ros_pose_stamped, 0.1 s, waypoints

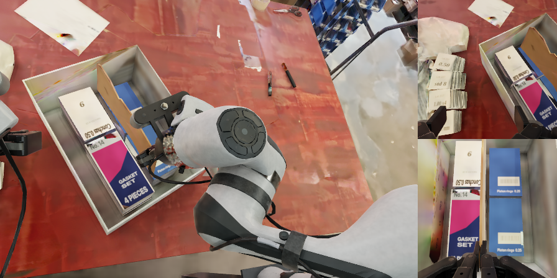R 382 94 271, 30 17 -94, 48 -88 -1, 4. L 351 364 418, 51 1 -86, 1 -100 -1, 90. Camera 147 200 884, 37 -35 -86, -13 -93 33
right_pose: {position: {x: 0.3825, y: 0.0936, z: 0.2713}, orientation: {x: -0.954, y: -0.243, z: -0.167, w: 0.047}}
right_gripper: {position: 0.0041}
left_pose: {position: {x: 0.3511, y: 0.3641, z: 0.4178}, orientation: {x: -0.965, y: -0.002, z: -0.262, w: 0.004}}
left_gripper: {position: 0.0896}

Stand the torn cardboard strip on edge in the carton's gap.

right_pose: {position: {x: 0.3908, y: 0.0954, z: 0.2492}, orientation: {x: -0.956, y: -0.236, z: -0.172, w: 0.039}}
right_gripper: {position: 0.0003}
